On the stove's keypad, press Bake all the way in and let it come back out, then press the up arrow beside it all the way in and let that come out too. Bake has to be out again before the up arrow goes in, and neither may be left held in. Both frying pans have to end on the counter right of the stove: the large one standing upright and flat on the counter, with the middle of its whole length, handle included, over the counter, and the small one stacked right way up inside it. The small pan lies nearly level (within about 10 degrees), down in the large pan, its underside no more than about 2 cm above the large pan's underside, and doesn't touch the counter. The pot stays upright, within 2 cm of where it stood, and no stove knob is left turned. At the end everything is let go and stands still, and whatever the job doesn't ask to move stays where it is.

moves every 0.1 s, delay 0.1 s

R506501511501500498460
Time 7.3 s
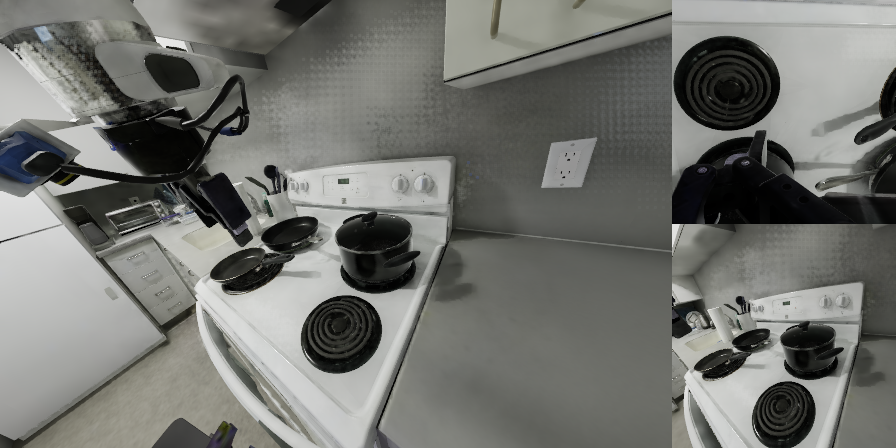C525 R452527317495596528420479557088e401477192

R511502523502501497460
R517504535503501495460
R521506543503501494460
R523507547503501494460
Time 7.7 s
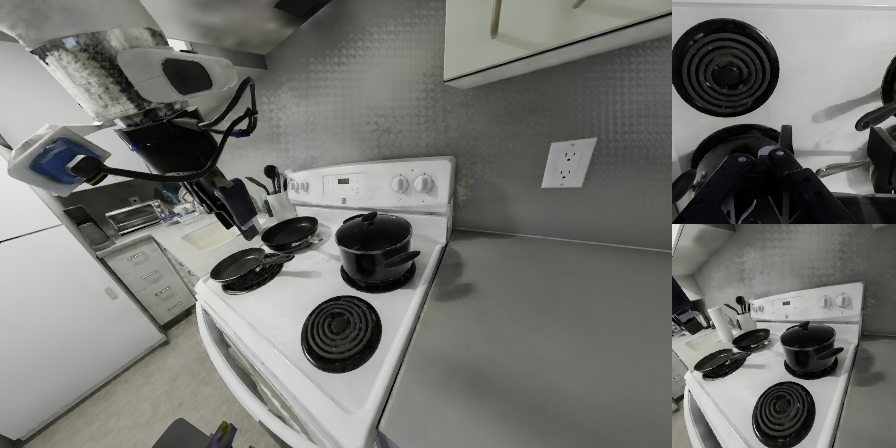C525 R455528322498595532421479557051e402475194

R517504536501500495460
R517501536501500495469
R519498539502500494484
R522496545503500493494
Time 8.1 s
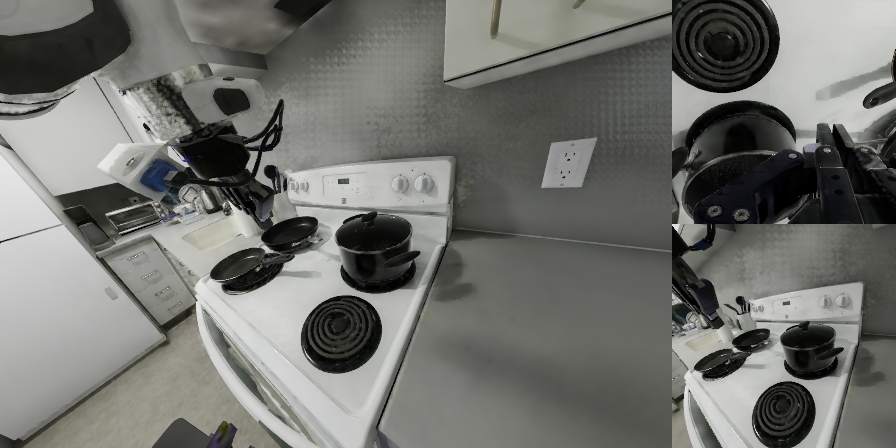C525 R460531333503594535420481558003e405469202

R518497536502500494500
R519498538501500495500
R520499541502501494500
R523498546503501493500
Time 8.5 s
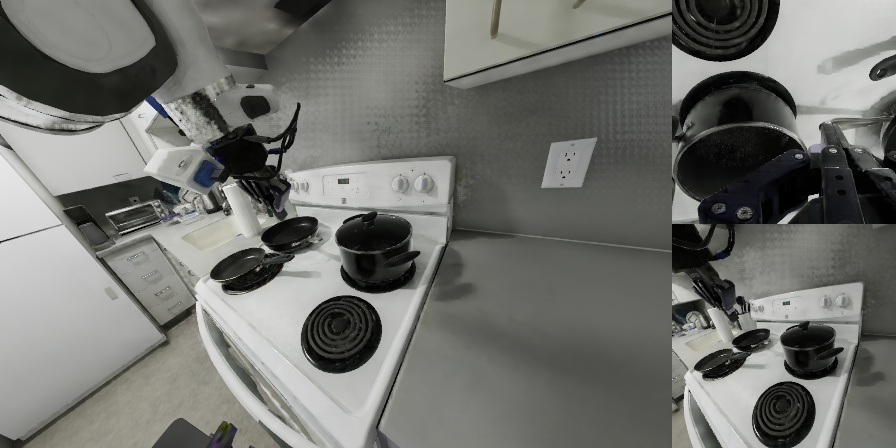C525 R465531343508592538420483557000e408465210

R518498538502501495500
R519499539502502495500
R521499542502502494500
R524498547503503493500
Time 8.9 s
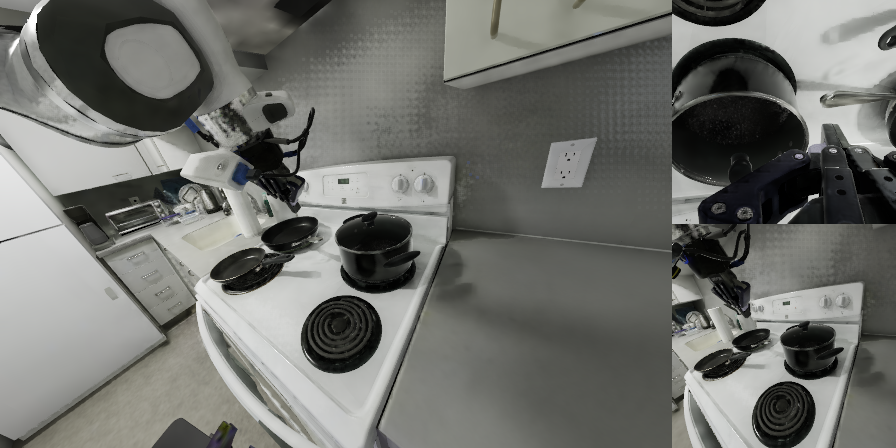C525 R470533353512590541419485556000e412461219

R520498538502503495500
R521499540502503495500
R524499542503503495500
R526499546504503494500
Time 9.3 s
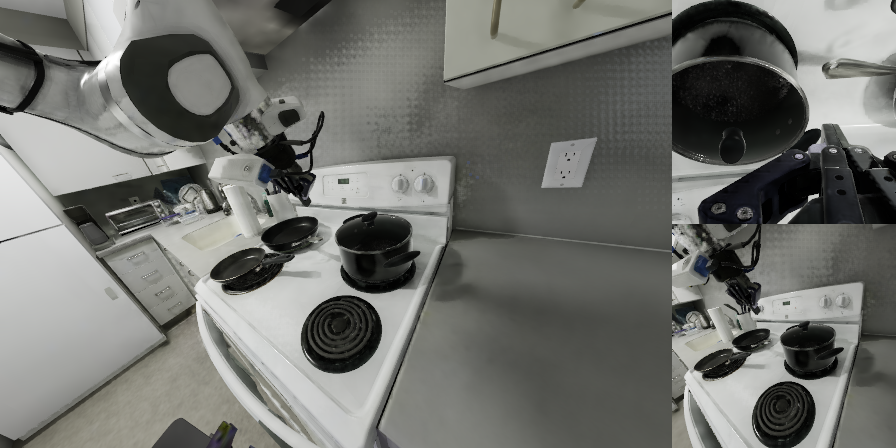C525 R475534364517588544419488557000e415459229

R522499538503503495500
R522500540503503495500
R523499543503503494500
R525498547504503494500
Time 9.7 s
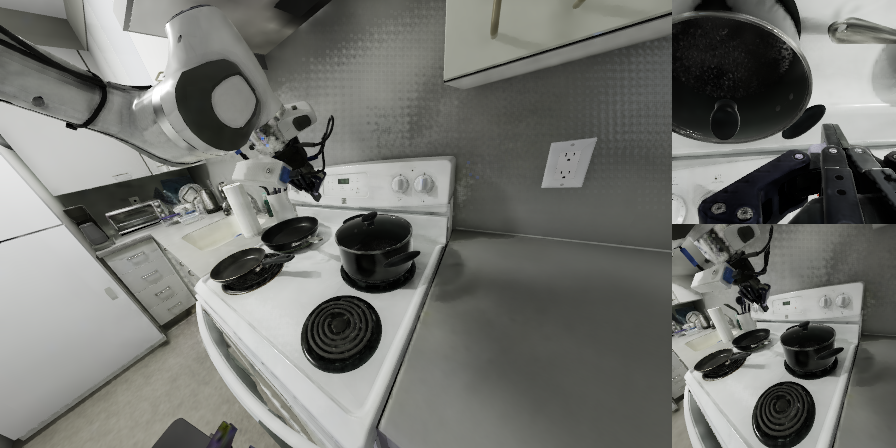C525 R481535374522586547419490557000e419458238

R521498539503503495500
R522499541503503495500
R523499543504503495500
R525498548505503494500
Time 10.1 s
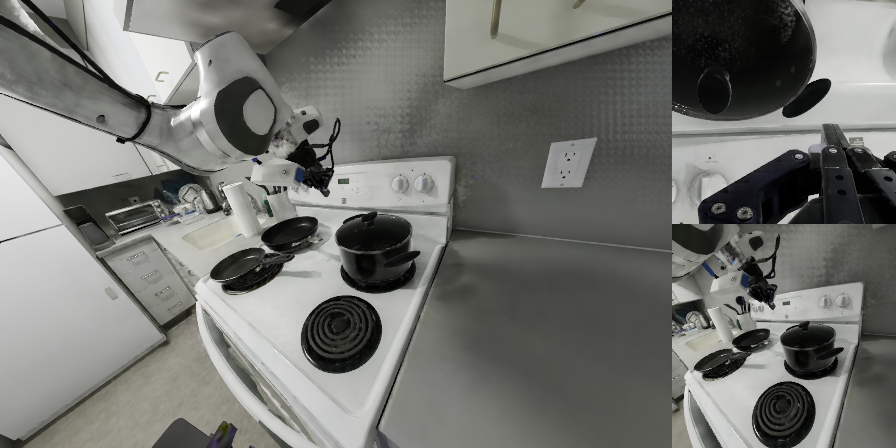C525 R486536384527583549419492558000e423458248

R521498540504503496500
R522500542504503496500
R523499544504503495500
R525498549505503494500
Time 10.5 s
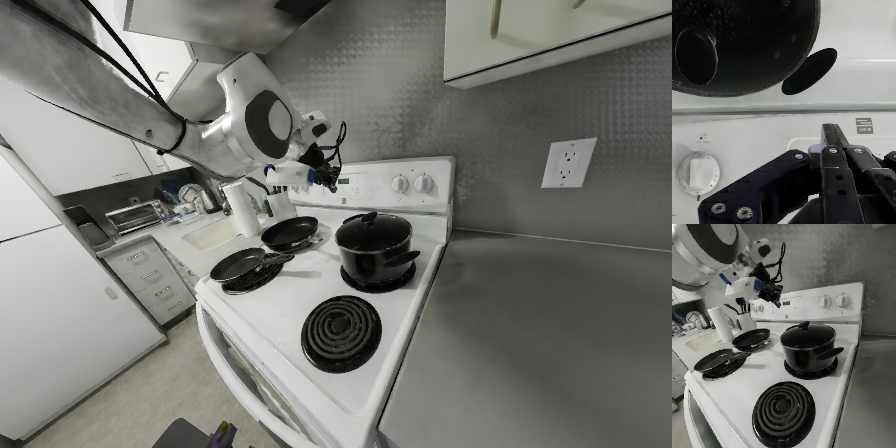C525 R492537394532580551419494559000e427460257

R520498541504502496500
R521499543505502496500
R524499545505502495500
R526498549506503494500
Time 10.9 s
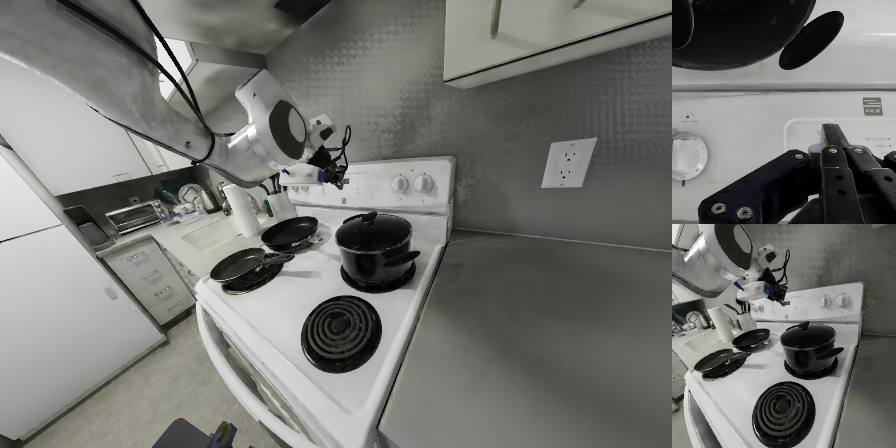C525 R497538405536577553420497559000e432463266

R522498540505503495500
R521499540504502496500
R518498538504502496500
R517496537504502496500
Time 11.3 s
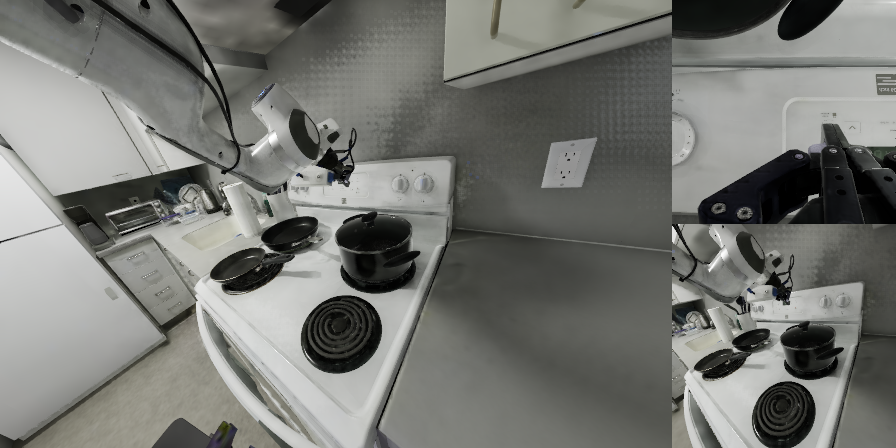C525 R502539414540573555420498560000e437467274

R515495534504502496500
R513495530504502496500
R510495524504501497500
R508495521503501497500
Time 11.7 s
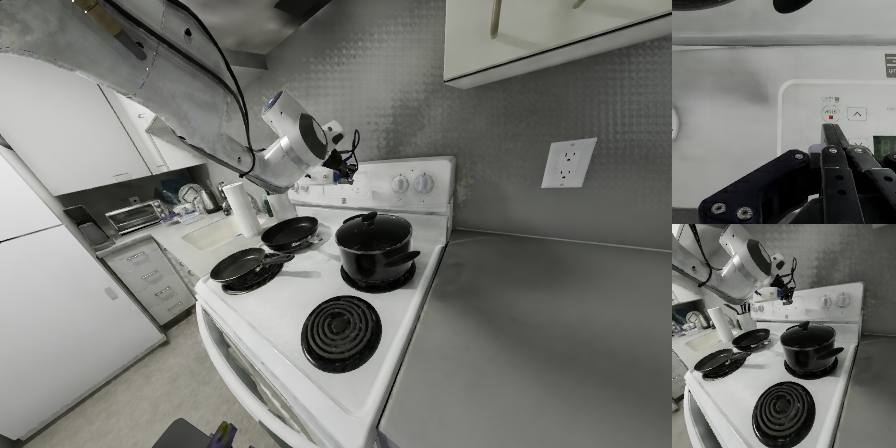C525 R506540421543571556421499561000e439471280

R508495518503501498500
R507494517503502498500
R507494517503502498500
R507495518503502498500
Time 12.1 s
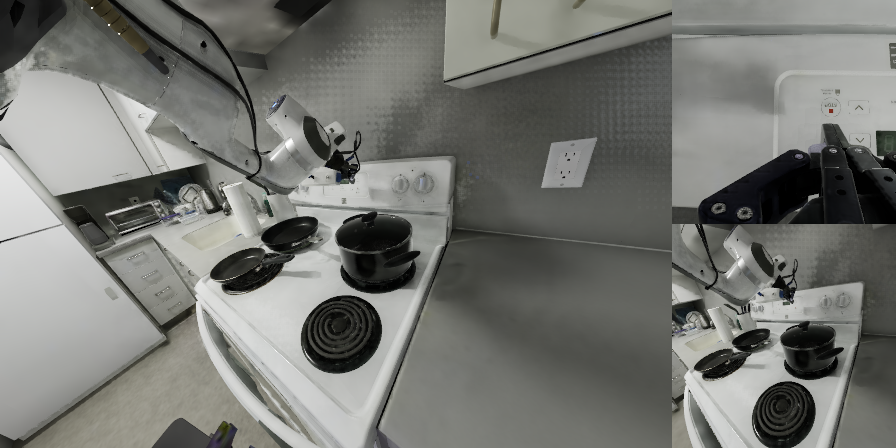C525 R508540425544570557421500561000e440473283

R507495517503501498500
R506495514502501498500
R505495512502501498500
R504494509
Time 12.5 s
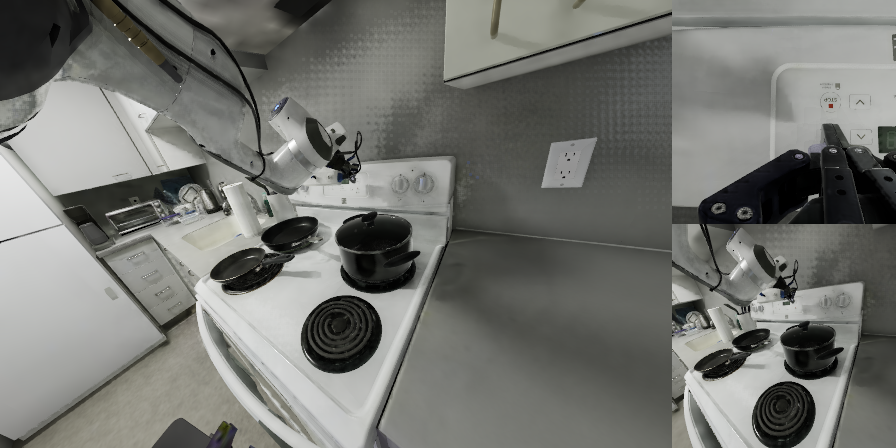C525 R509540427544569558421500561000e441474285

R503494508
R502494507
R502494507
R502495507
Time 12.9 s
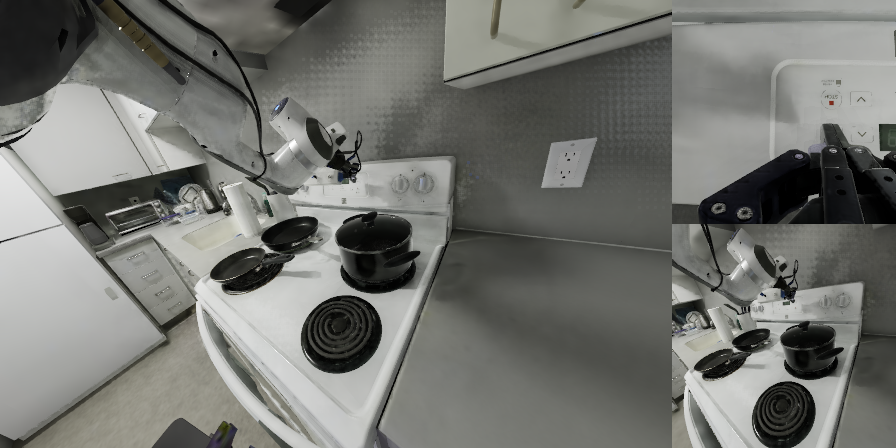C525 R509540428545568558421500561000e441475285

R502497505
R502499503
hold
hold
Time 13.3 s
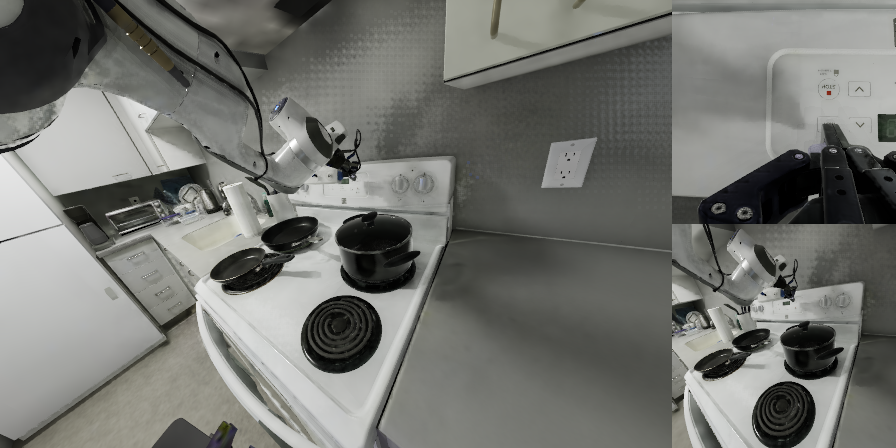C525 R510539429546567558421500562000e441475286

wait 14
R499503500
R499506501
R499507501
R499510502
R500513503
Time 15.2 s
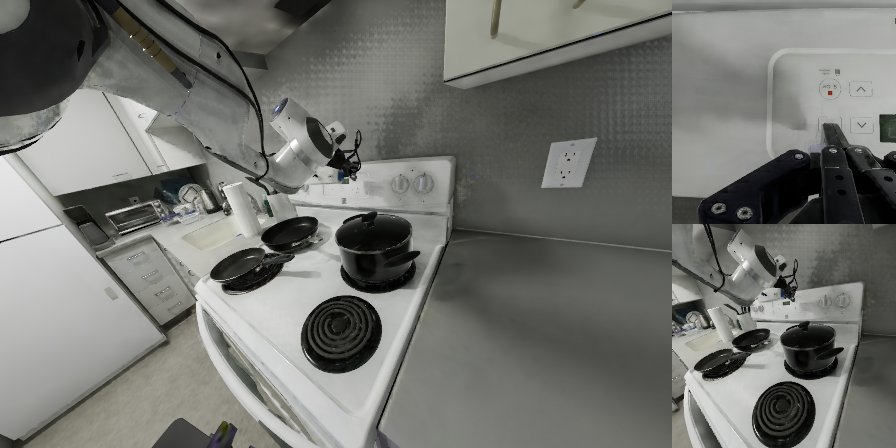C525 R510539429546567558422500562000e441476286

R500513504
R500514505
R501513507
R501511506
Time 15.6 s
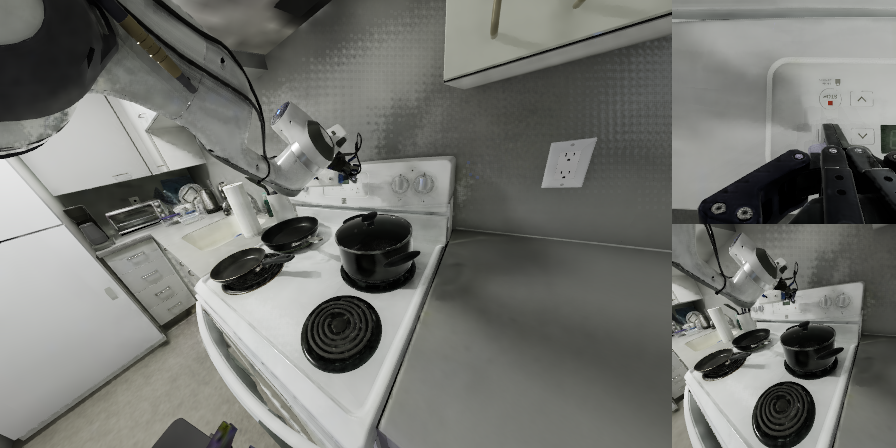C525 R510542430546568558422500562000e441476287

R502509507
R503507508
R503505509
R504504510
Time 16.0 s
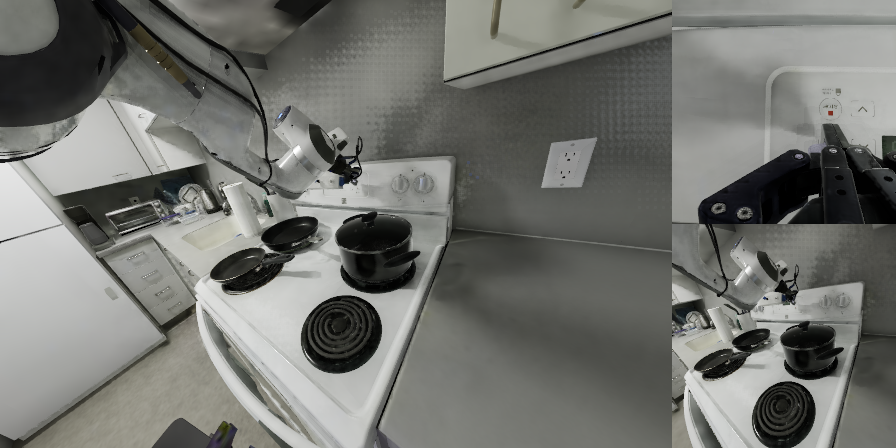C525 R510544430546568557422500562000e441477288

R505504512
R506504512
R506505512
R507505512
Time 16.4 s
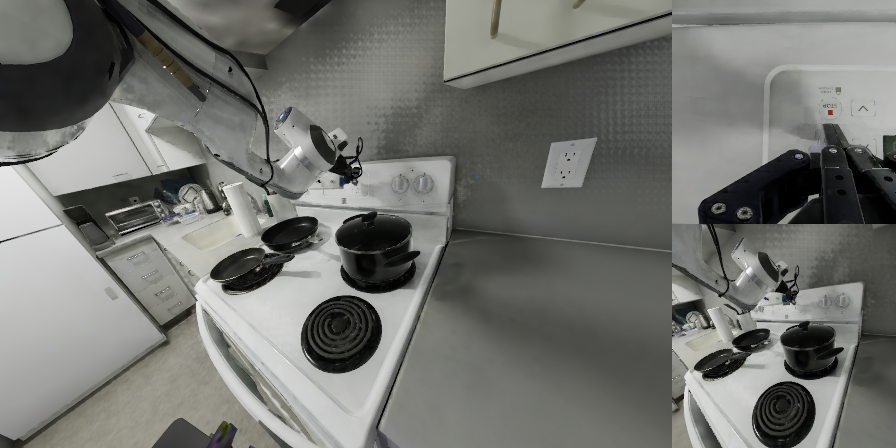C525 R510544431546568558422500562000e442478289

R507505512
R507505512
R507505511
R508505511
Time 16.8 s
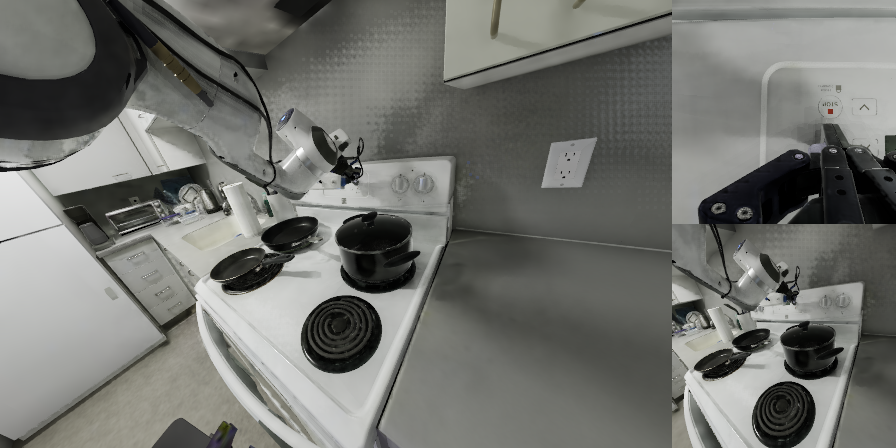C525 R511544432546567558422500562000e442479290

R508505511
R500500500
hold
R500500499
hold
R498499497
R496498495
R495498494
R492498494
R490499495
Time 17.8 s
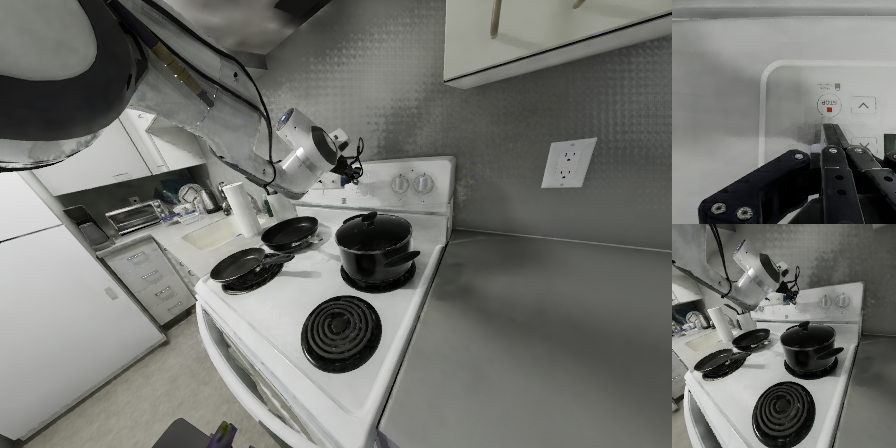C525 R511544433546567558422500562000e442479290

R490500495
R489501496
R490502497
R491502497
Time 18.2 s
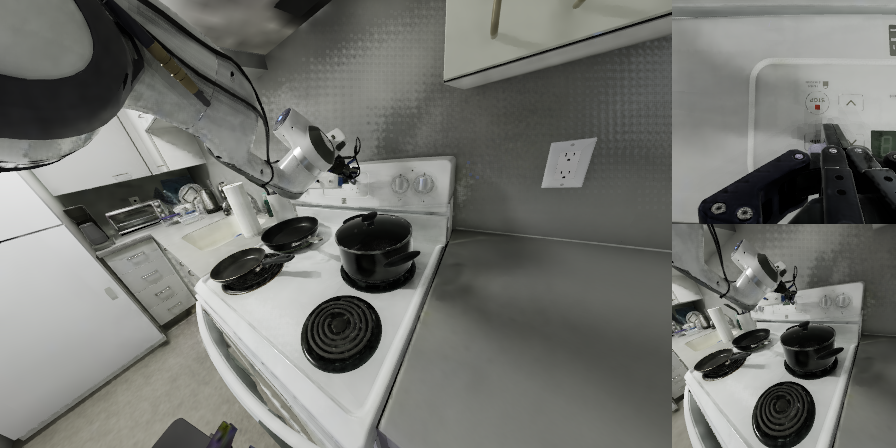C525 R509543433546567559421500562000e441479290

R491502498
R491502498
R492502498
R493503500499500500500
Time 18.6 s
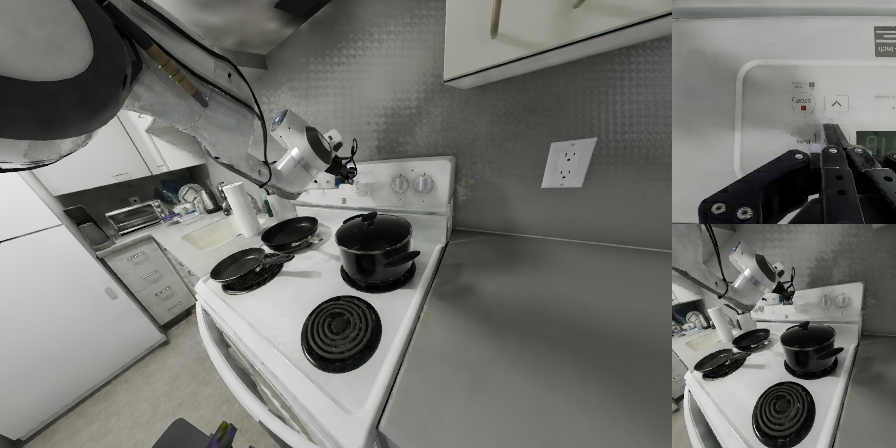C525 R506543435546567559421499562000e441479291

R493503501
R495503501
R498504501
R501504502
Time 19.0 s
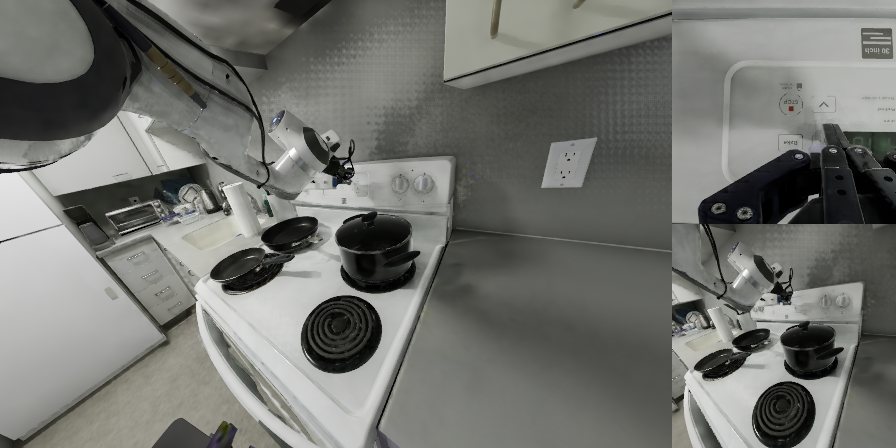C525 R504543435545566560421499561000e440479291

R504505502
R505505504
R505506505
R506506507
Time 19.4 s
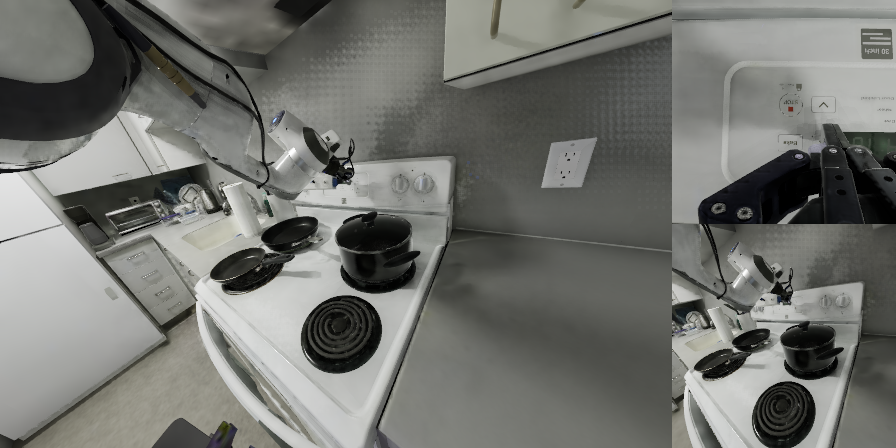C525 R504543435545567559421499561000e440479291

R506506508
R507506509
R508506510
R508506510
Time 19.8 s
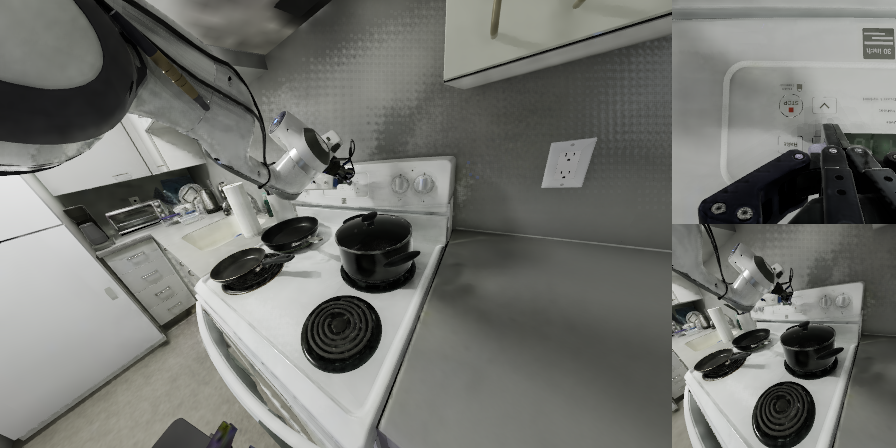C525 R505544436545567559421500561000e440479291

R508506510
R508506510
R509506510
R509507511
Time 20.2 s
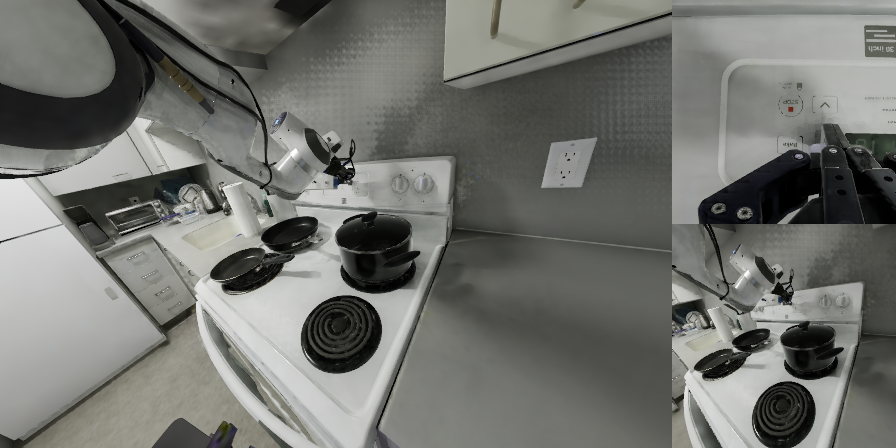C525 R505544437546567559421500562000e441480292

R510507513
R511508514
R512508515
R513509517
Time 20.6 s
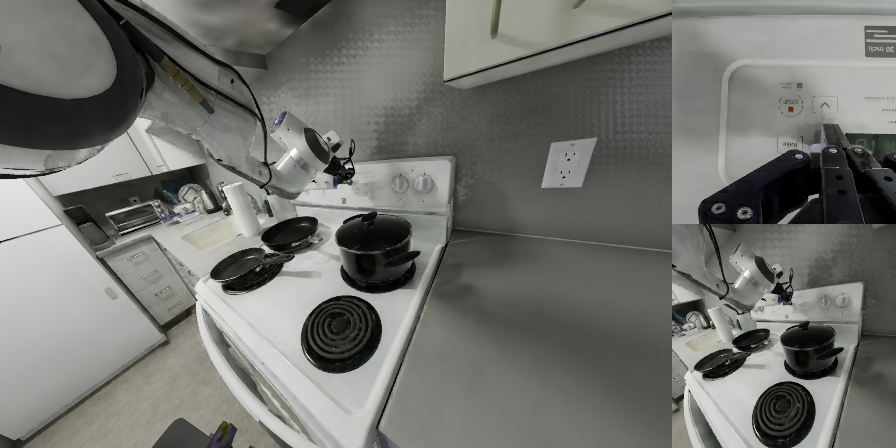C525 R505544437546567558421500562000e440480292

R514509517
R500500500
R500500500500500500500
R500500499
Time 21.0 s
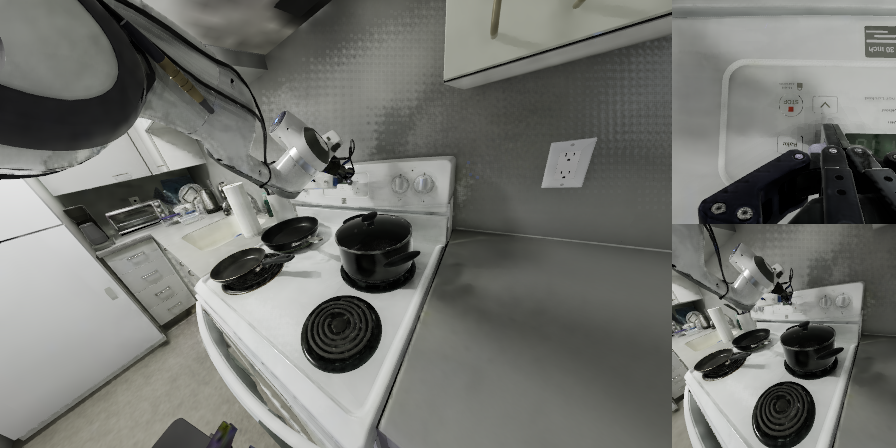C525 R505544437546567558422501562000e440480292

hold
R493497490
R486494482
R476496474499499502540
R467499467498498503540
R461509467495494508540
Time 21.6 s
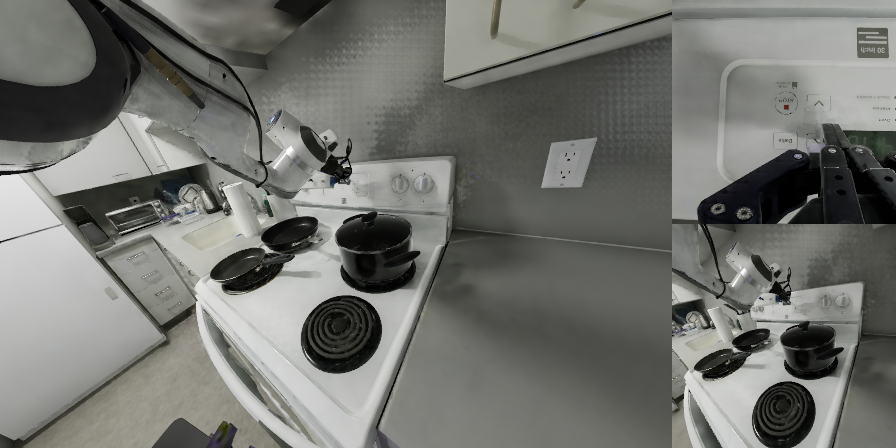C525 R502543435546567558421501562007e439478291

R458517470492491512527
R456525476490488515515
R457530480488486516500
R466526484490489513500
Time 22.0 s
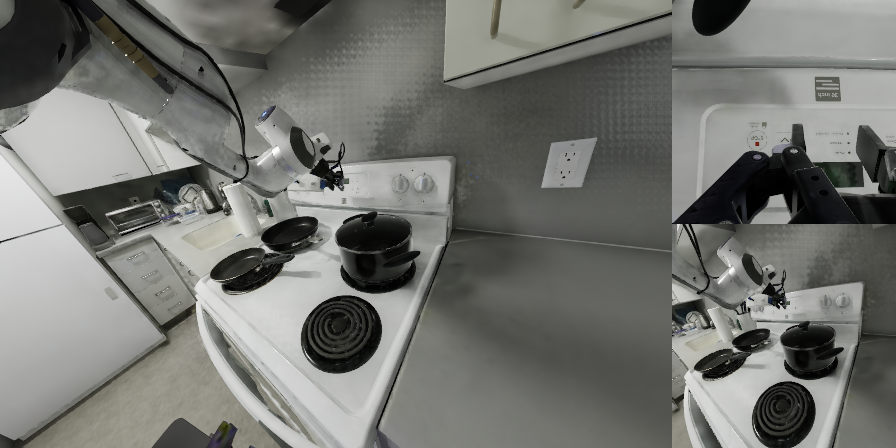C525 R491547430534575557417495556041e438474285

R466527486490488513500
R464528487490488514500
R468525489491489513500
R466526491491488514500
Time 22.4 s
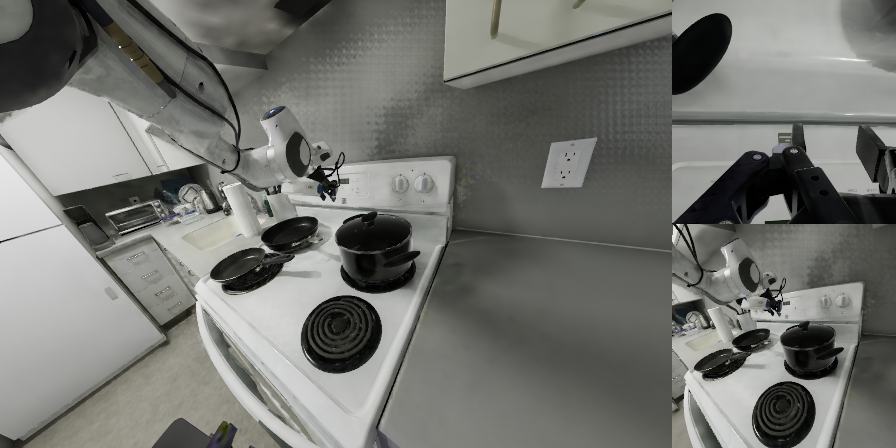C525 R481554427518584552413489548041e439473284

R465529493491487515500
R469526495492489514500
R472524499493489513500
R475521501494490512500
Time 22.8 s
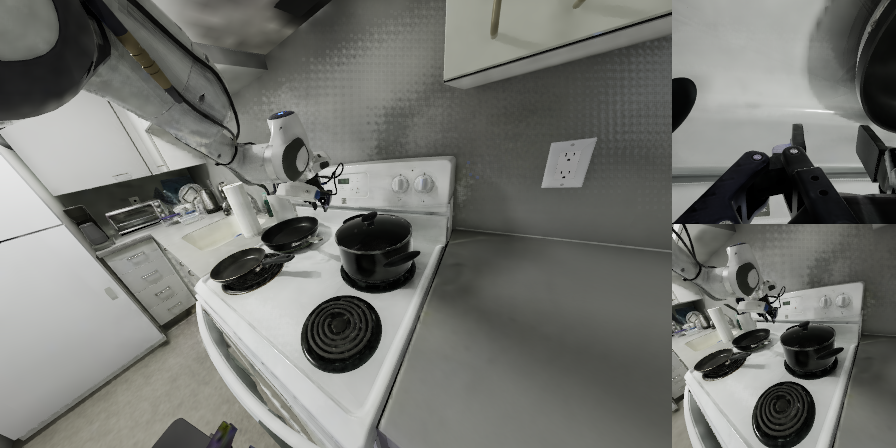C525 R471561423503590544411482541041e441474284

R476518503495490512500
R479515505496491511500
R482512505498492510500
R485509506498493509500
